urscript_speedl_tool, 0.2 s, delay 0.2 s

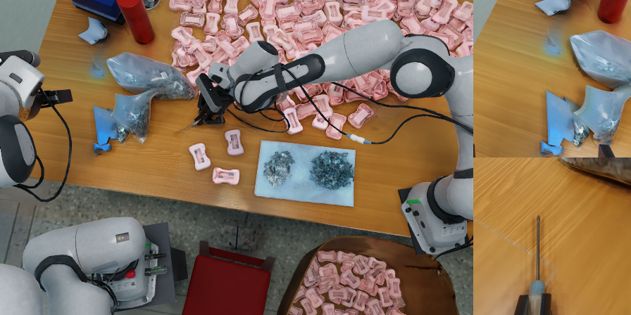R -120 1164 472, -60 73 -33, -47 0 88, 13. L -438 791 373, -9 88 47, 99 2 16, 90. Camera 1179, 0 96 28, 100 0 0

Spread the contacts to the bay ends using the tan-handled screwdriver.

speedl(in_tool([0.001, -0.001, -0.002, 0.00, 0.00, 0.00]), a=5) # right
rq_move(255) # right
speedl(in_tool([0.000, 0.000, 0.000, 0.00, 0.00, 0.00]), a=5) # left
rq_move(0) # left
